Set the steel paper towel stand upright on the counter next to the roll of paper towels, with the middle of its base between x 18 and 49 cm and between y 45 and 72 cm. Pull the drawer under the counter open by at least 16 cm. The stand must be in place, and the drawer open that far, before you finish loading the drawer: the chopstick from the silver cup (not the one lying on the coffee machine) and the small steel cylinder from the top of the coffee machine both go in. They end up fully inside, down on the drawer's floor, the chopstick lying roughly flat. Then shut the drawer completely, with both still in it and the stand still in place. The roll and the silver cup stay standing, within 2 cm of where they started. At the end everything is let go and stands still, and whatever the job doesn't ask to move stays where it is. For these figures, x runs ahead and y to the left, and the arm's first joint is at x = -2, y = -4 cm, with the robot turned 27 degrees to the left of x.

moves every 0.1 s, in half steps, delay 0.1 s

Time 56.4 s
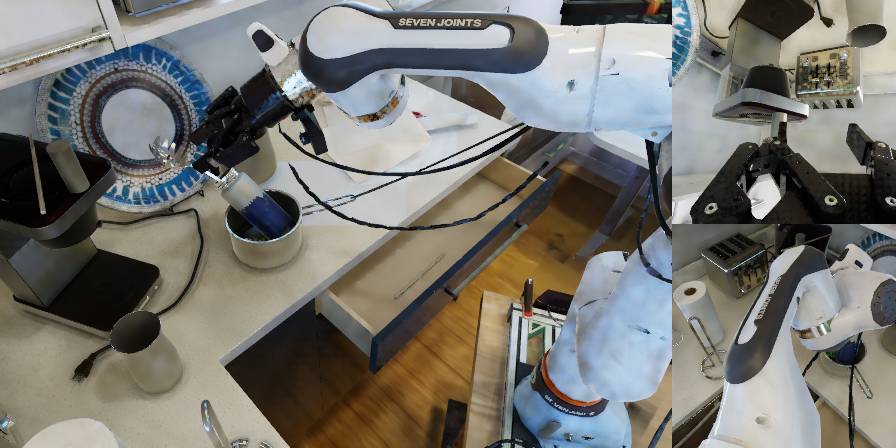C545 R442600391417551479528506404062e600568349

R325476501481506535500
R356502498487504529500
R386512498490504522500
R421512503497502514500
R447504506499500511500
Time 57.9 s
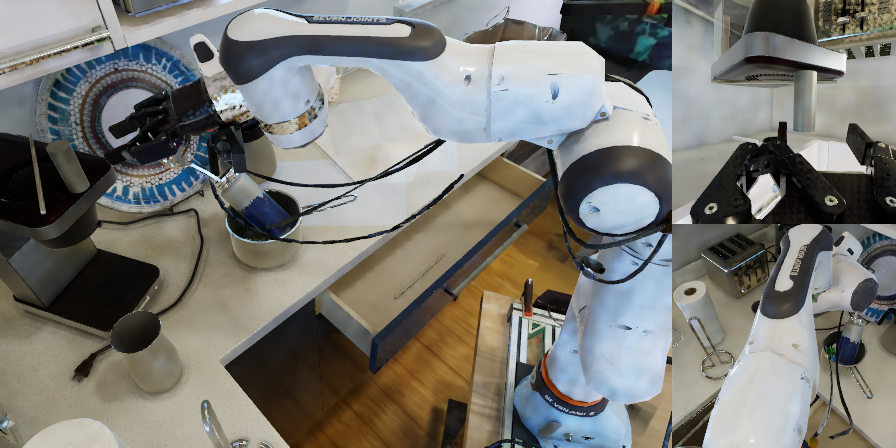C545 R414597391407530478524501403062e578574356

R505498498
R505500498
R505502498
R505502498
R505502498
R505502498
R505502498
R505502498
R505502498
R505502498
R505502498
R505502498
hold
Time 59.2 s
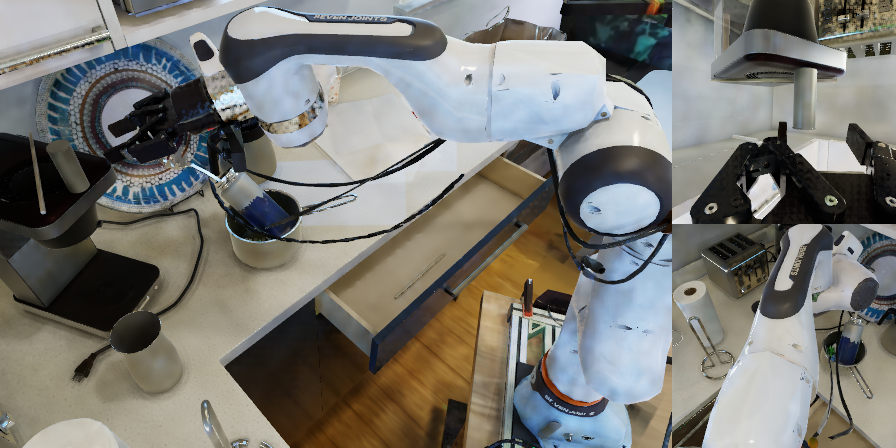C545 R414596391407530478524501403062e578574356

hold
hold
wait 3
R487502500
R474506497
R448516495
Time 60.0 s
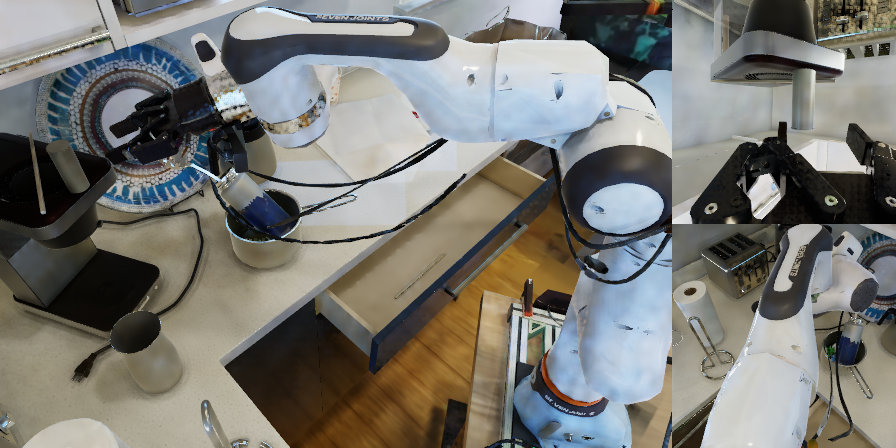C545 R415596390407530478524501403062e578574356

R422524492
R402528493
R391528491
R400522496
R413516501
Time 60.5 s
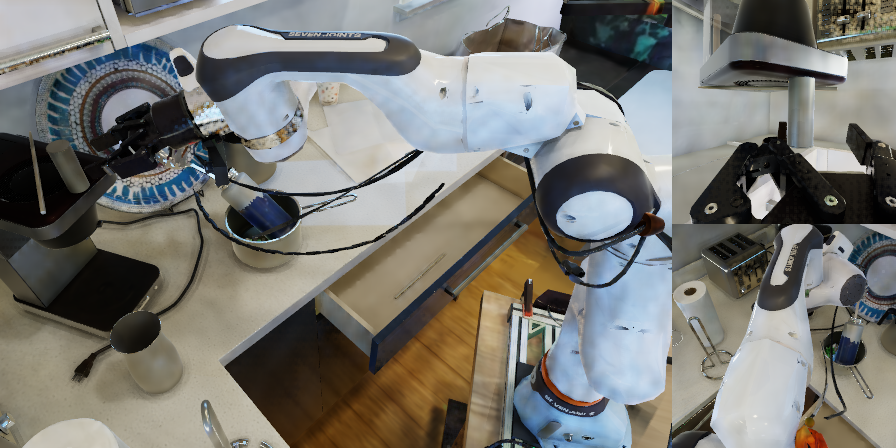C545 R406601387407530477524501403062e572577357

R437506507
R456500510
R467496510
R475496509
R477498508
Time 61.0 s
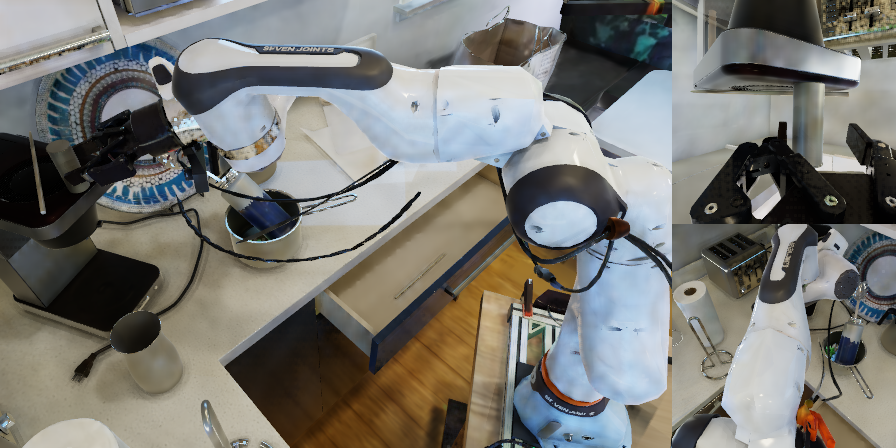C545 R399602386407530477524501403062e565581358

R478500507
R480502507
R486502506
R491500504
hold
